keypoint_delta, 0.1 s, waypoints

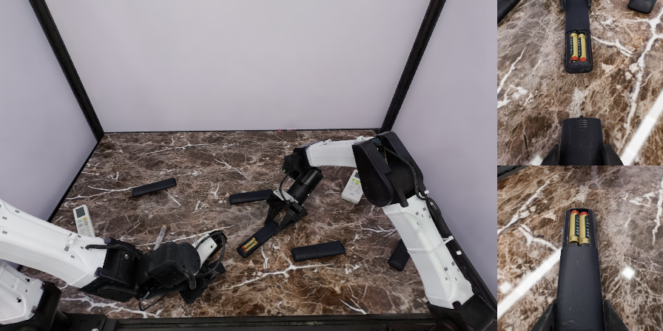R 65 650 455, -62 56 -55, -66 1 75, 37. L -94 616 309, 51 71 48, 65 6 -76, 36. Camera 663, 0 68 74, 100 1 0

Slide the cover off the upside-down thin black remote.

R500499500476499526525498470 L499505500473501526520505471
